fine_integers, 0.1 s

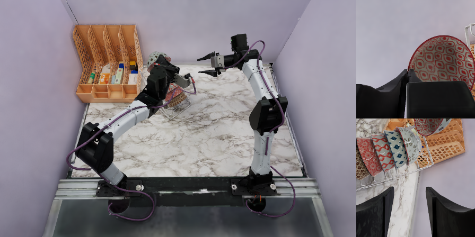R 491 -67 285, 3 97 -23, 67 16 73, 50. L 468 101 354, 97 -23 -2, 0 11 -99, 5. Camera -168 42 961, 49 -1 -87, -1 -100 0
49053,-6730,28477,-7984,-20316,-16163,4975,46802,10072,35396,-10148,14362,-12859,463

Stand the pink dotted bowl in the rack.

49034,-6733,28471,-7991,-20308,-16153,5014,48324,9306,38013,-8321,12257,-13046,0
